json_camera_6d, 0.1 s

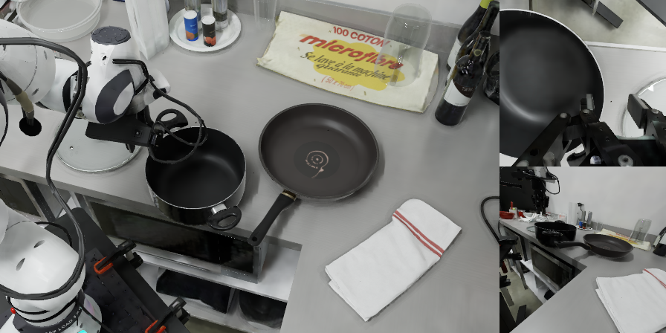R -251 -41 1250, 0 59 81, -98 -17 12, 44. Camera 1151, 1 -59 -81
{"arm": {"position": [-0.251, -0.041, 1.250], "rotation": [-0.209, 0.793, -0.572, -0.978, -0.168, 0.124], "gripper": 0.044}}

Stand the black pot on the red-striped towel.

{"arm": {"position": [-0.249, -0.019, 1.280], "rotation": [-0.125, 0.803, -0.583, -0.992, -0.105, 0.068], "gripper": 0.039}}
